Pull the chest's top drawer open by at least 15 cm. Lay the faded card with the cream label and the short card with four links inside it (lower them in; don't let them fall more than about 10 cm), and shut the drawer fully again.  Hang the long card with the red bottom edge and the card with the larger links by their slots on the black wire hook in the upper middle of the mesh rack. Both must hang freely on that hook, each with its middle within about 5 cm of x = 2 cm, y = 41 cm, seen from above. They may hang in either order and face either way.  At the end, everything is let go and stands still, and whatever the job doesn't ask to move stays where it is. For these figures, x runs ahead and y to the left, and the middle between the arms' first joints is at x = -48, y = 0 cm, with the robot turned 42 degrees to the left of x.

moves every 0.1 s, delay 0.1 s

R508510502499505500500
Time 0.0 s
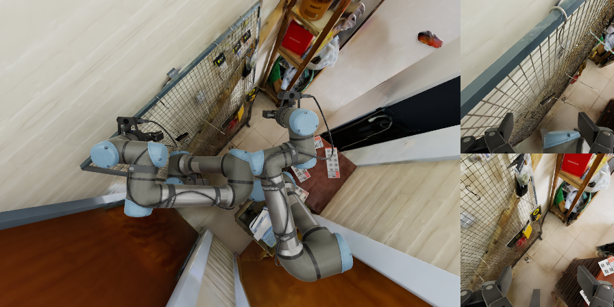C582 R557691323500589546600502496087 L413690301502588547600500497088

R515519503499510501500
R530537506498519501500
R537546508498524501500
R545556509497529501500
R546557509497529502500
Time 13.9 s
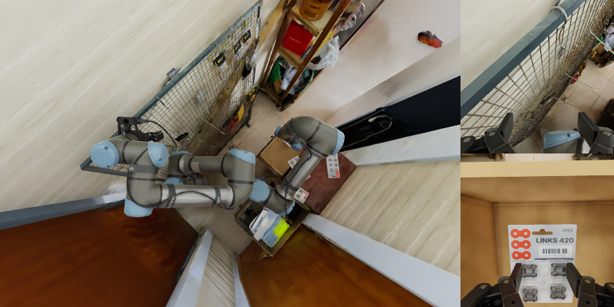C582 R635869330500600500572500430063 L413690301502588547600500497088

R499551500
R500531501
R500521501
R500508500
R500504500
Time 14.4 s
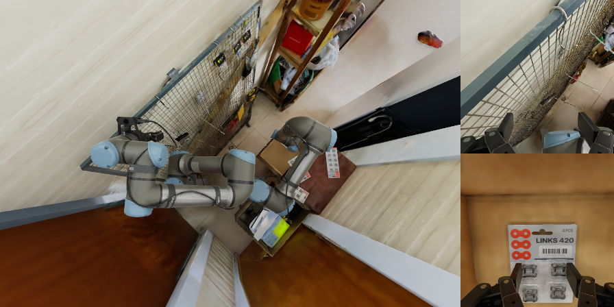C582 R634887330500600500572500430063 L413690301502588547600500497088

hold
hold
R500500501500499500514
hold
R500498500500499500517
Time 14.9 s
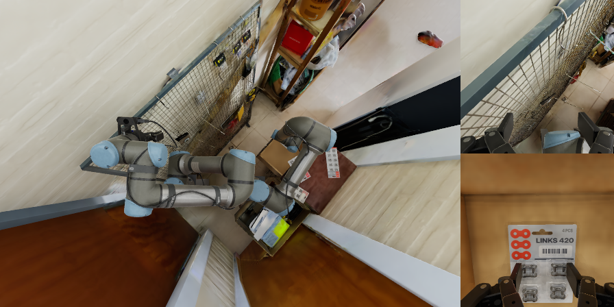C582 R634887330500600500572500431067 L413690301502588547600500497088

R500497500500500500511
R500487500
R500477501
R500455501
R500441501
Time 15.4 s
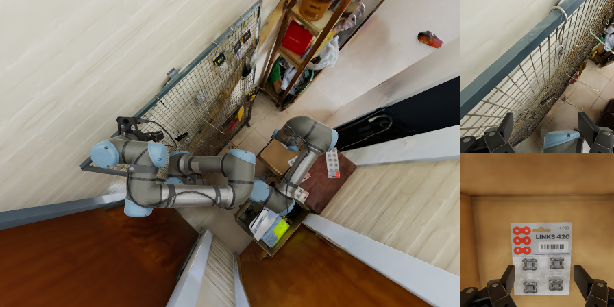C582 R634881330500600500572500431080 L413690301502588547600500497088

R501426502
R501423502
R501421502500502500500
R500420501500504500500
R500422496500509500506
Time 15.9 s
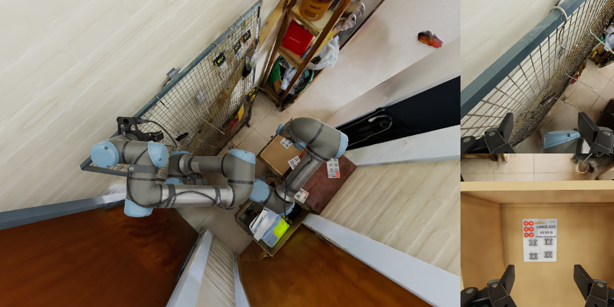C582 R634850330500600500571500430080 L413690301502588547600500497088

R500422491501512500506
R499443467501519500507
R497462445501524500500
R495486426500528500500
R496494425500529500500
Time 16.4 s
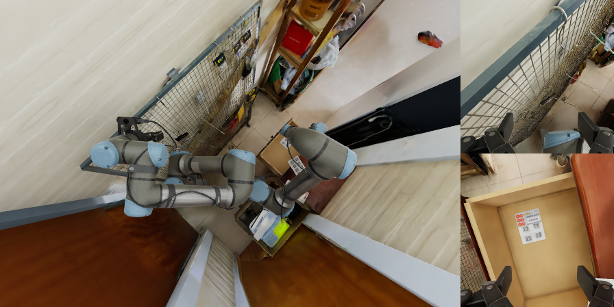C582 R633824313500600500547500412087 L413690301502588547600500497088

R496501423500528500500
R496500423500528500500
R495500423501528500500
R495500424501528500500
R495501423500528500500
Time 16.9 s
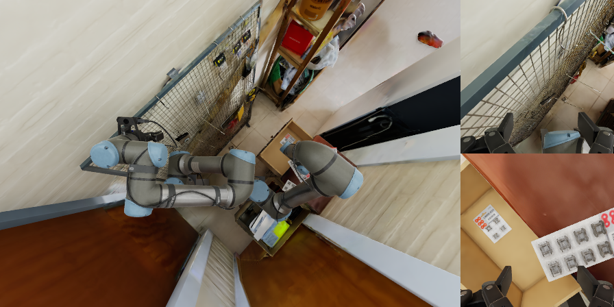C582 R631824282500600500509500400087 L413690301502588547600500497088

R496500423500528500500
R496500422500528500500
R496500423500528499500
R495502426500527500500
R496503427500526500500
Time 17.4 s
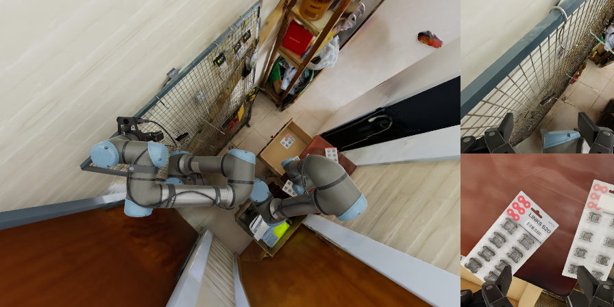C582 R629825243500600500461500408087 L413690301502588547600500497088

R496516441500518500500
R497526455500511500500
R497531473500504500500
R499526481
R499515493
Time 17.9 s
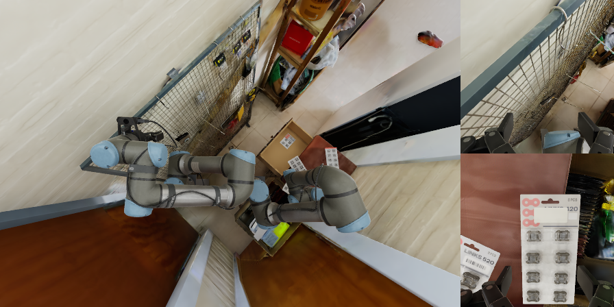C582 R627835224500600500445500416087 L413690301502588547600500497088

R500506497
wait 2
R501504500
R502508499500500501500
R501510499
R500508499
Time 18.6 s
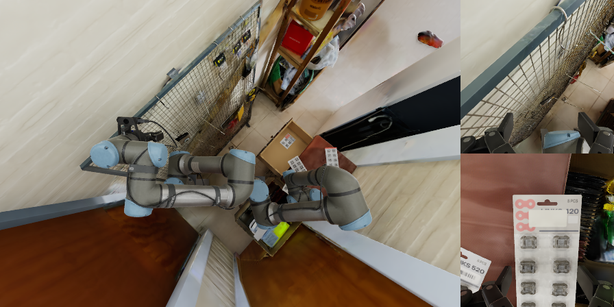C582 R628838223499600500445499416087 L413690301502588547600500497088

R499504500
hold
R501500500500500500460
R501500500500500500460
R501499500500500500460
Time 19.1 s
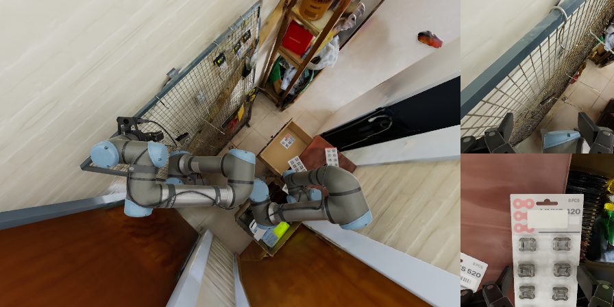C582 R627840223499600500445499416079 L413690301502588547600500497088

R500499500500500500474
R500499500500500500475
R500500500500500500475
R500487500
R500474500
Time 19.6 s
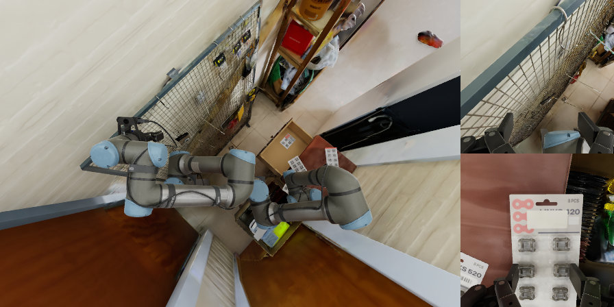C582 R628839223499600500445499416071 L413690301502588547600500497088

R497463511500495500490
R493463522500490500490
R486475544500480500490
R482488556500474500490
R477498569500467500490
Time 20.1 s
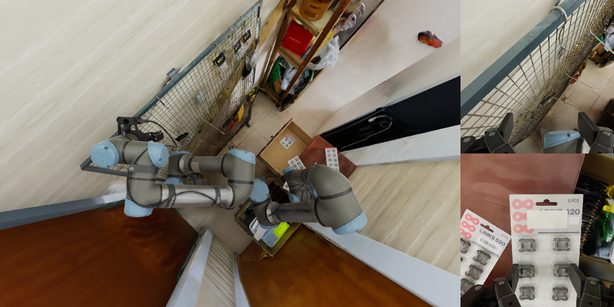C582 R623826236499600499463499407071 L413690301502588547600500497088

R477498572500466500490
R476497574501465499490
R477498574501465499490
R476498574501465500490
R477498575500465500490
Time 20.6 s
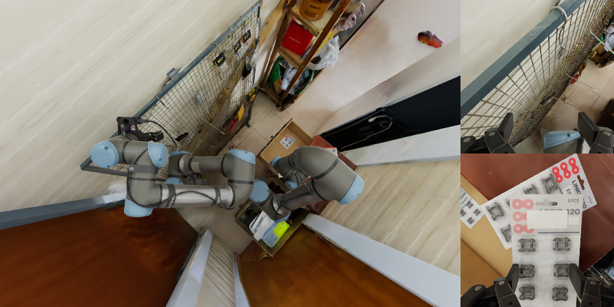C582 R614825265500600500511500401071 L413690301502588547600500497088

R476499575500465500490
R476501574501465499490
R480524562501469500490
R484545548500472500490
R492567524499481500490
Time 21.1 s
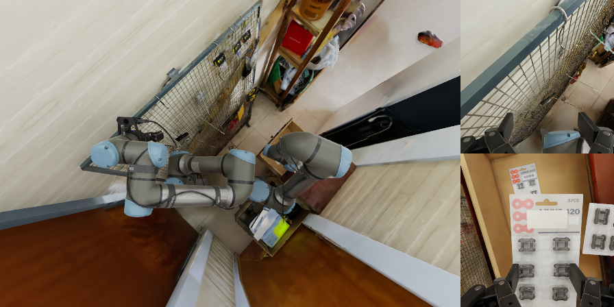C582 R604832298500600500563500422070 L413690301502588547600500497088

R496573511500486500490
R500579499500494500490
R500579499500496500490
R500577499
R500576499
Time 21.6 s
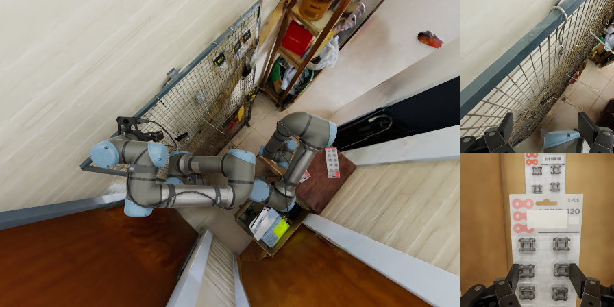C582 R603866301500600500573500431070 L413690301502588547600500497088

R499563499
R499552499
R499532500
R500521500
R500508499
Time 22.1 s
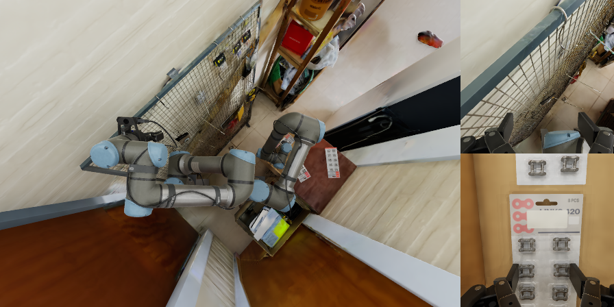C582 R603886301500600500573500431070 L413690301502588547600500497088

R500504500
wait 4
R500500499
hold
R500498499500500500517
R500497500500500500517
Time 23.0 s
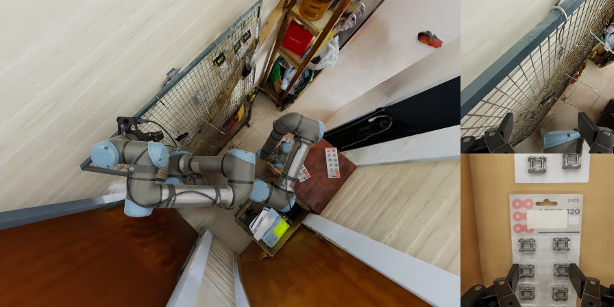C582 R603888301500600500573500431070 L413690301502588547600500497088

R500486500500500500517
R500477501500500500511
R500455501
R500442501
R501427501500501500493
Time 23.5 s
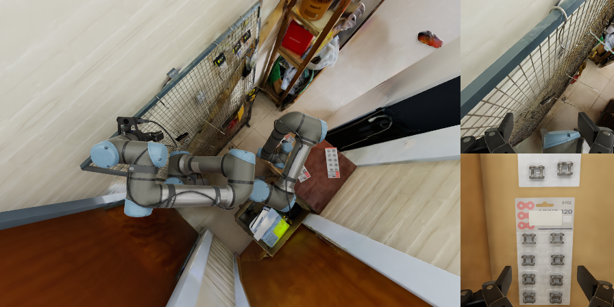C582 R602877301500600500573500431087 L413690301502588547600500497088

R501424501500502500493
R500421504501507498468
R498423506501510497475
R492445521503520489461
R487465534503527483475
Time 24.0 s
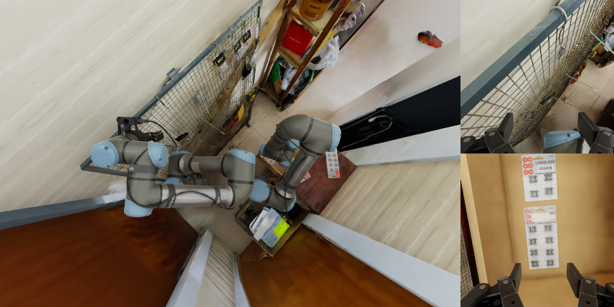C582 R602841303504600500563498423055 L413690301502588547600500497088

R482489544504533477476
R483495545504532476486
R482501544504532476482
R482501544503531476490
R481501544503532477482
